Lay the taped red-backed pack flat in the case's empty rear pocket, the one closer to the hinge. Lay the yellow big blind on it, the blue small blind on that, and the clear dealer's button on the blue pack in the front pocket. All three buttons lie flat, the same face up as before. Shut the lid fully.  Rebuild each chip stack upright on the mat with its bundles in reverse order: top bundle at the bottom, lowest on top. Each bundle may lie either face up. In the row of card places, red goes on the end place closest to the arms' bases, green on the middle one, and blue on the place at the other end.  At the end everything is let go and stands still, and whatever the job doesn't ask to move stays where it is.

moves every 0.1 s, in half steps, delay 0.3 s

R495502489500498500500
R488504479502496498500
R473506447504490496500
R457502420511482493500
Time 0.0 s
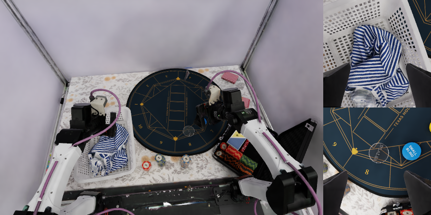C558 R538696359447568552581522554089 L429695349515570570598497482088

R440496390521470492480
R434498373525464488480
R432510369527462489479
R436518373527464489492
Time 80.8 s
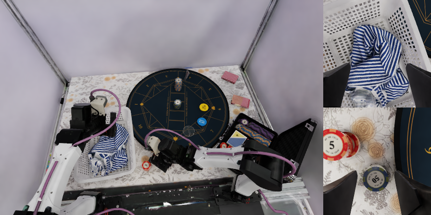C558 R487730322439573530543499590060 L429695349515570570598497482088

hold
hold
R498496500
R498496500
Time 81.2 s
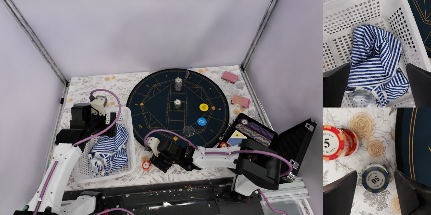C558 R488732322441575529543499590060 L429695349515570570598497482088

R498496500
R496494502
R494494501
R494492501
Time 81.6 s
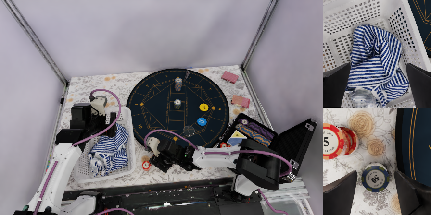C558 R488732322441576529543499590060 L429695349515570570598497482088

R494494501
R496496502
hold
hold
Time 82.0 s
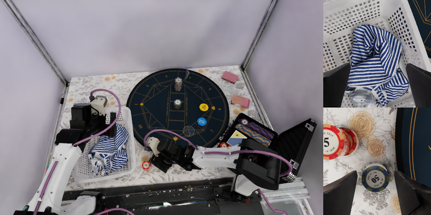C558 R488732322441576529543499590060 L429695349515570570598497482088

hold
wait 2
R500502498500500500466
R500502500500500500466
R500502500500500500475
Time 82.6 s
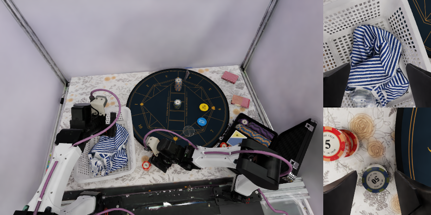C558 R488732322441575529543499590060 L429695349515570570598497482088

R500502500500500500487
R500502500500500500487
R500502498500500500487
R500488500
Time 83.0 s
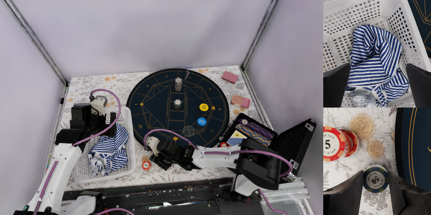C558 R488732322441575529543499590040 L429695349515570570598497482088

R500476500
R508448523500504500490
R514420546502510502490
R525404593504520504490
R534402624505524507490
R545422643504528502490
R552442646502530498490
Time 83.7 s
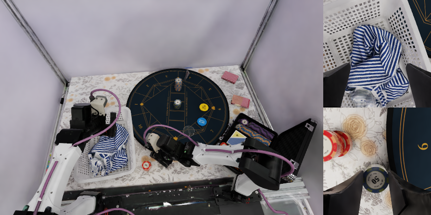C558 R489727327444577531548499588040 L429695349515570570598497482088

R551460641500530496490
R549474641498530496490
R549480641498532496490
R546478645498534498490
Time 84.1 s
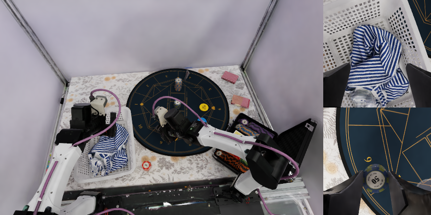C558 R496714351449573545565500576040 L429695349515570570598497482088

R546478649500532498490
R546480651500532498490
R548494645500530498490
R547504639500528498490
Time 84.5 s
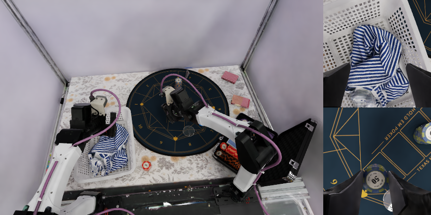C558 R503712372459575552578500563040 L429695349515570570598497482088

R535530592500518498490
R521550552500512498490
R507546515
R495534506
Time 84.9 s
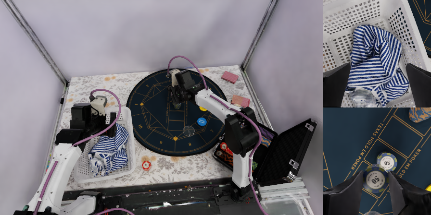C558 R511711400468574559588500548040 L429695349515570570598497482088

R494520501
R496512502
R494508501
R496508502
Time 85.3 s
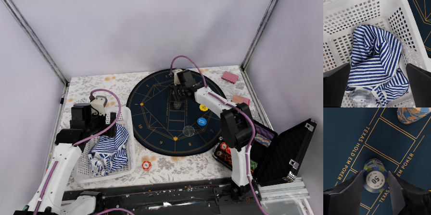C558 R514717404471576559590500544040 L429695349515570570598497482088

R496508500
R496510498
R496508498
R496506498
